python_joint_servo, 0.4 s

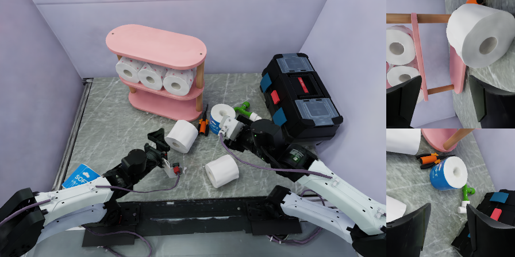R joints 44 43 43 -29 13 -36, 233 -157 226, 77 44 -45, 63 -49 61, 55. L joints -50 53 11 25 -11 79, 250 107 146, 75 -60 -26, -28 5 -96, 76. Camera -155 12 860, 53 -3 -85, -4 -100 1
right.servo_j([0.769, 0.758, 0.752, -0.503, 0.231, -0.634])
right.gripper.move(0.055)
left.servo_j([-0.881, 0.930, 0.191, 0.434, -0.200, 1.382])
left.gripper.move(0.076)

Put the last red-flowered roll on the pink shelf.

left.servo_j([-0.929, 1.137, 0.209, 0.528, -0.163, 1.428])
left.gripper.move(0.075)
